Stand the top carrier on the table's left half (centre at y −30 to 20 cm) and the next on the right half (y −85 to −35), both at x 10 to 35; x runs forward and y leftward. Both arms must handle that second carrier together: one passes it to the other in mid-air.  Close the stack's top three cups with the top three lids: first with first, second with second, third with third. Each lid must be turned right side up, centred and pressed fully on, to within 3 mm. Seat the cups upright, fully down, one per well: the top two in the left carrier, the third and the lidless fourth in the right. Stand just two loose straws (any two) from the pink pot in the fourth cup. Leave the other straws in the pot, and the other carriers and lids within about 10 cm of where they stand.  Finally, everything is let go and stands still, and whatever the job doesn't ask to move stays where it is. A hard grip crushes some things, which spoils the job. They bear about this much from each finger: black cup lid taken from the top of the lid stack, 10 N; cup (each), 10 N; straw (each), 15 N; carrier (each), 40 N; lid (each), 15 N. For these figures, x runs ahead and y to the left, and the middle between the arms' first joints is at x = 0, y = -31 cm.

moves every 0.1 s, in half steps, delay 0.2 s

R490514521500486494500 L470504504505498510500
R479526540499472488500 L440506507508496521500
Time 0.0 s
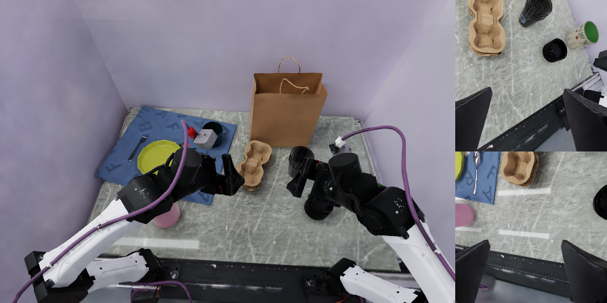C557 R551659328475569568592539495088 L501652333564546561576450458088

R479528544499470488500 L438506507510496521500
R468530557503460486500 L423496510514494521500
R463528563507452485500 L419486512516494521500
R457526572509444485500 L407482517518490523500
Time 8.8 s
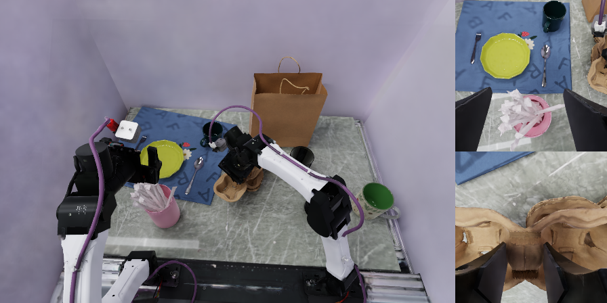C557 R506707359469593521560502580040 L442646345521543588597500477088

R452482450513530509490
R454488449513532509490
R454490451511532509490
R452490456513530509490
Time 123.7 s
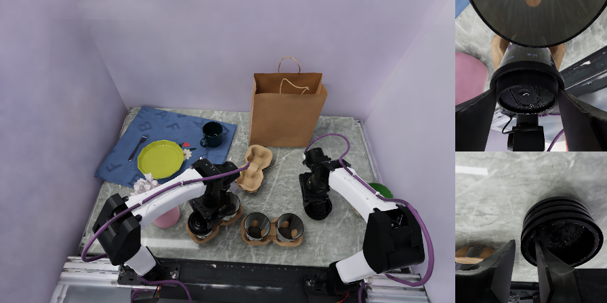C557 R573719340499599517600500503027 L479706322500600500566500425074

R500502500498500500487 L496504498
L496504498
L496504498
L496506498
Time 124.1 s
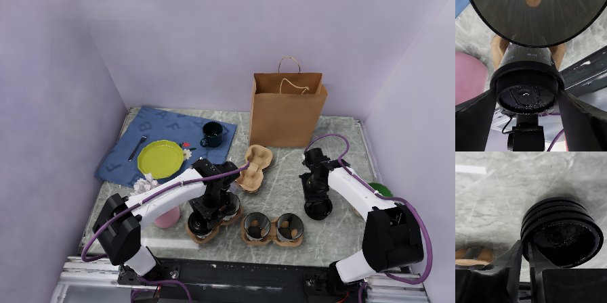C557 R573720340500599516600499503010 L479706322500600500566500425074

R498488498 L496504498498500502514
R500478496496500500500 L496504496498500502514
R499470492494500500500 L496504498498500500511
R497462488490500501500
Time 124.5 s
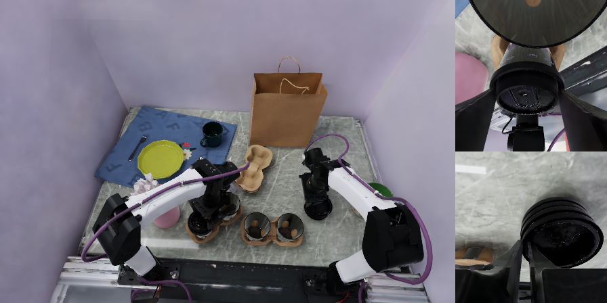C557 R573720340500599516600499503010 L479707322500600499566500425081

R487444489493500509500 L491484493496502504500
R475430490493498517500 L485466487494502506500
R457416493494498531500 L493446491496504502500
R444408496493500543500 L500430496498506498500
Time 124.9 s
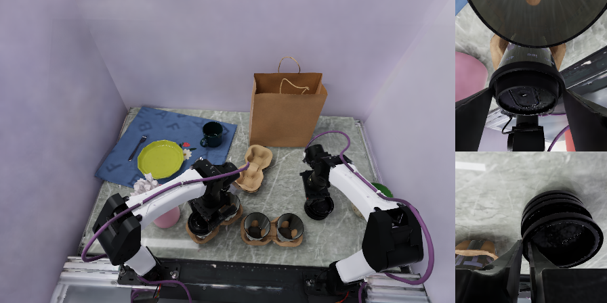C557 R573715340500599514600500503010 L479707322499600499566500425086

R434406497492500553500 L519410515506510479500
R427408496490502557500 L528402524511514467500
R427412496489504561500 L524406526517518457500
R425414496487504563500 L516406527522518450500
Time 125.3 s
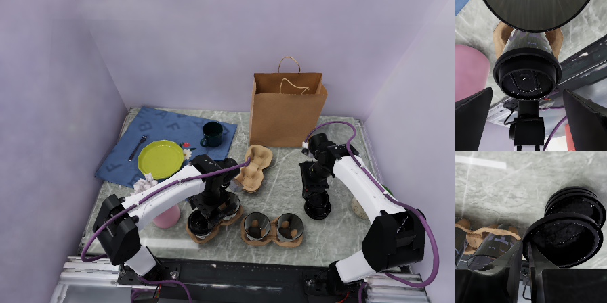C557 R564701343480597515598519505010 L481699323502600499563498423086

R422412498487504565500 L512410527524516446500
R420410502489504567500 L516414529526518444500
R438428499490504553500 L518436525521516456500
R436428503490504553500 L520442525521516456500
